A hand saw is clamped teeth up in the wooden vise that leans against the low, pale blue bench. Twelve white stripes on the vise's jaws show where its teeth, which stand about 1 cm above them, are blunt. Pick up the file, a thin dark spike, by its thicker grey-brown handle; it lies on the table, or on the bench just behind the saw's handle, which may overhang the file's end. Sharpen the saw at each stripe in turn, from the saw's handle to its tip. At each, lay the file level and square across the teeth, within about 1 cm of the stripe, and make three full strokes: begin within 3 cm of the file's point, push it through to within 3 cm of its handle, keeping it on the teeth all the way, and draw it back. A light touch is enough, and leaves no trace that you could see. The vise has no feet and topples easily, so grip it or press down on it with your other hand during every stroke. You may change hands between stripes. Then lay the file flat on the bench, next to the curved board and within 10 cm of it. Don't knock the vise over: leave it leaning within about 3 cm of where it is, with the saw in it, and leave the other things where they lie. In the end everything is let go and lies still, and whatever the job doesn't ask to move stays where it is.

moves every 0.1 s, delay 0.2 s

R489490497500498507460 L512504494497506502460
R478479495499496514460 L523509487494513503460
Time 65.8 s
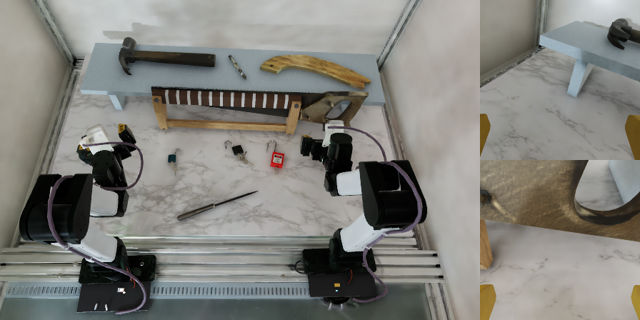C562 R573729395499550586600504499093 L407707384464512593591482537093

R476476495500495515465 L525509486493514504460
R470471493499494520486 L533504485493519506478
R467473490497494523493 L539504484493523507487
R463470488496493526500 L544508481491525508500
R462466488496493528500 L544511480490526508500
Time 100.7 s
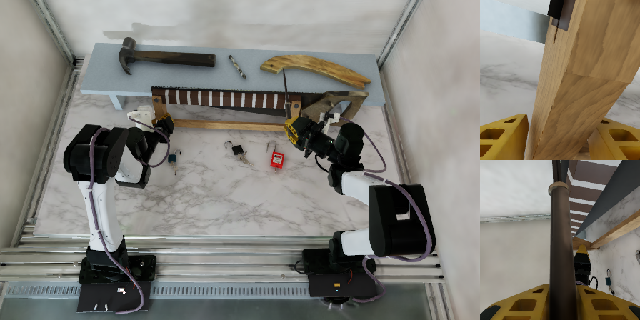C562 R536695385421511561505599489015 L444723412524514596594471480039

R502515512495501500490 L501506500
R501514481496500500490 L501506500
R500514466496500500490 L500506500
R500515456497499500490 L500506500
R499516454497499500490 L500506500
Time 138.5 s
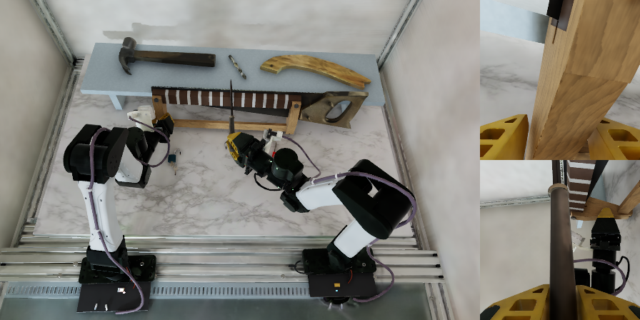C562 R496695373421500562493599490015 L444723412524514596594471480038

R502522545493507498490 L500506499
R503521545494507498490 L500506499
R504521543494507498490 L500506499
R505519513494502497490 L500506499
R506516484494498497490 L501506499
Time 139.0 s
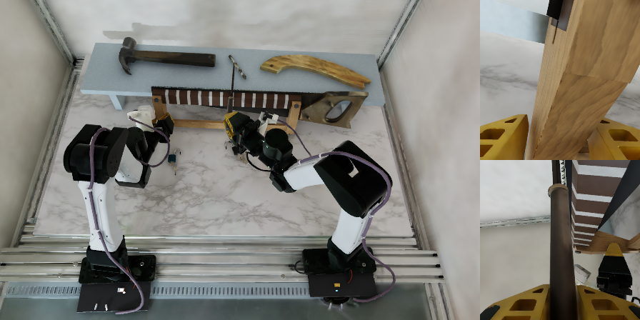C562 R494696391427499569491599492015 L444723412524514596594471480038

R507515465494496497490 L501506499
R510515454493494497490 L500506499
R509516449493493497490 L500506500
R510516449493493496490 L500506500
R513517449493493496490 L501506499
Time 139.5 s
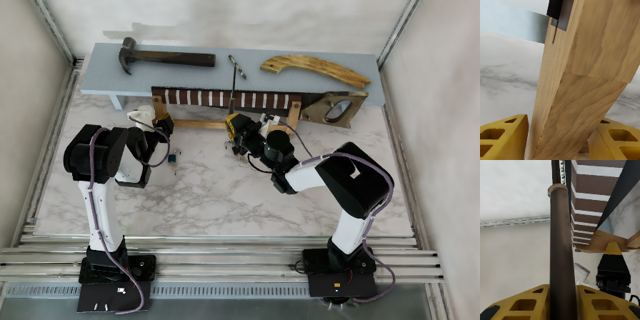C562 R495696387426499567491599491015 L444723412524514596594471480038

R515519450493493496490 L500506500
R517520452492494496490 L500506500
R509520481492498496490 L500506499
R502520510493502496490 L500506499
R499521529493505496490 L500506499
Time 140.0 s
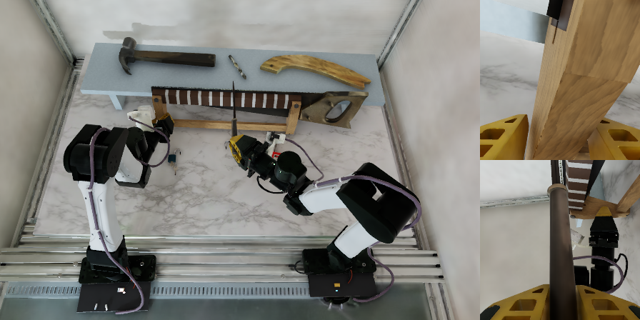C562 R498696369421500561492599490015 L444723412524514596594471480038

R497521539493506496490 L500506499
R500521542493507497490 L500506500
R500521543493507497490 L500506499
R501521544493507498490 L500506499
R503521544494507498490 L501506499
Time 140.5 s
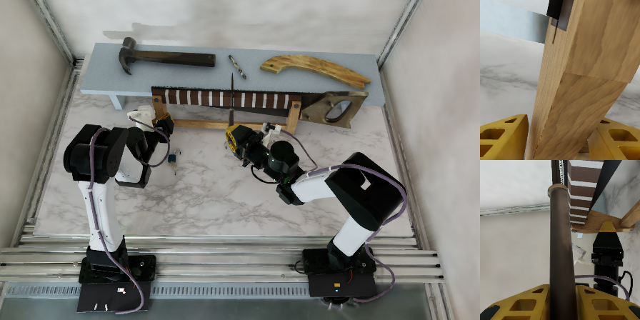C562 R495696380424500565492599491015 L444723412524514596594471480038

R504521543495507498490 L501506499
R506519513494502498490 L500506499
R506516484494498497490 L500506500
R507515465494496497490 L500506500
R510515454493494497490 L501506499
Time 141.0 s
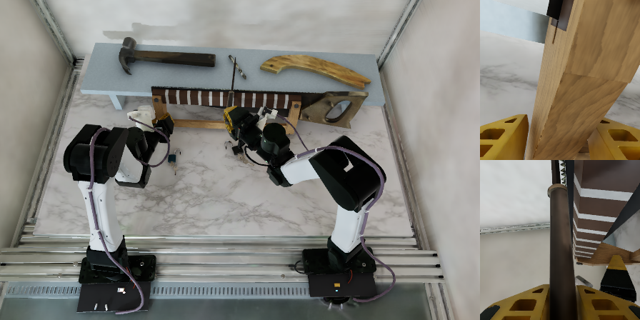C562 R494696395429499570490599492015 L444723412524514596594471480038

R509515450493493497490 L500506499
R511515450493493496490 L500506499
R513517450493493496490 L500506499
R515518450493493496490 L501506499
R516520451493493496490 L501506499
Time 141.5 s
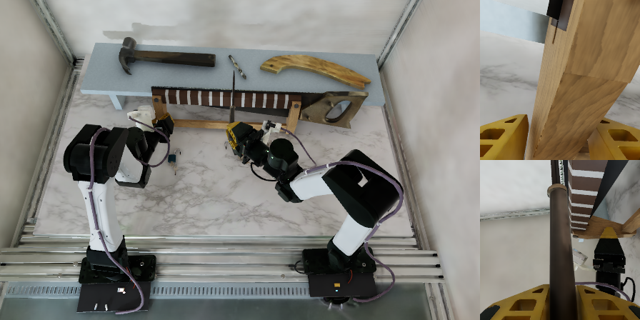C562 R496696379424500565492599490015 L444723412524514596594471480038

R509520480493497496490 L500506499
R502520509493501496490 L500506499
R498520527493504496490 L500506499
R496520537493505496490 L501506499
R498521541493506497490 L500506499
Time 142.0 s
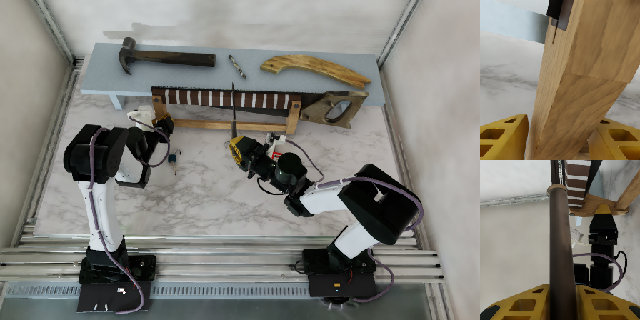C562 R497696370421501561493599490015 L444723412524514596594471480038

R499521543493506497490 L500506499
R500521543494506497490 L500506499
R502521543495506497490 L500506499
R503521542495506498490 L500506500
R504518513495502497490 L500506499
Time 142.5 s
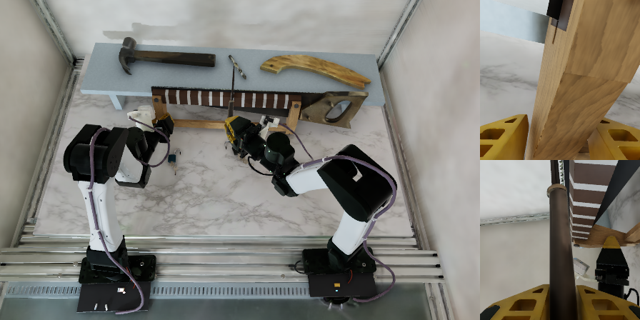C562 R494696388427500568491599491015 L444723412524514596594471480038

R505516483494498497490 L500506499
R506514464494495497490 L500506499
R509515453493494497490 L500506499
R509515450493493497490 L501506499
R511515449493493497490 L501506499
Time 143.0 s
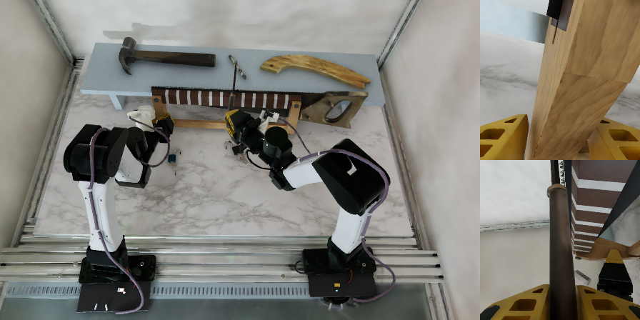C562 R495696390428499569491599491015 L444723412524514596594471480038

R513517450493493496490 L500506499
R515518450493493496490 L500506499
R516520451493493496490 L500506499
R511502467498495500490 L501506499
R505483483504497504490 L500506499
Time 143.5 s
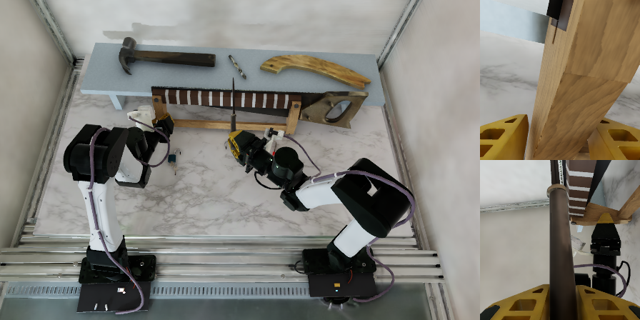C562 R498696372422500562492599490015 L444723412524514596594471480038

R495485495503499503490 L500506499
R489487497503499503490 L500506500
R486488499502499502490 L500506499
R487493502 L501506499
R491500503 L501506499
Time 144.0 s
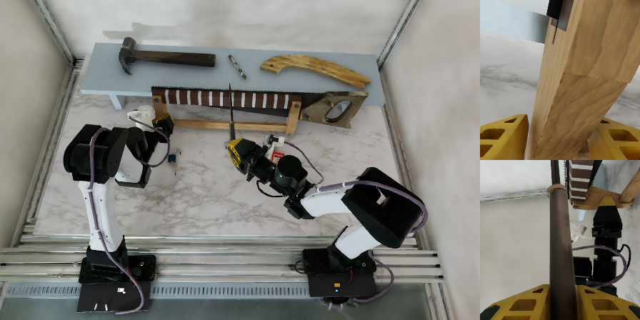C562 R496693366419498559491599490015 L444723412524514596594471480038

R492504502 L501506499
R493504502 L500506500
R492501502499501500490 L500506500
R492499502 L500506500
R495499501 L500506499
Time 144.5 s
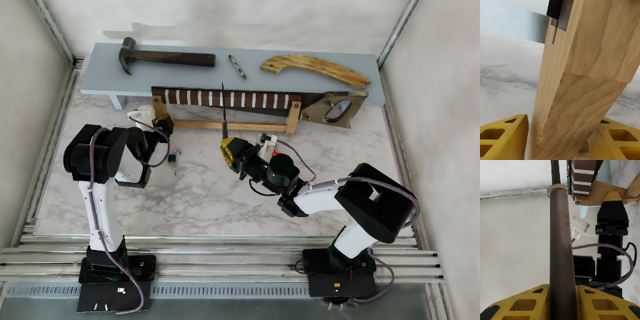C562 R492693366419499559491599490015 L444723412524514596594471480038

R498501502 L500506499
R501502501 L500506499
R501500501 L500506500
L500506500
L500506499
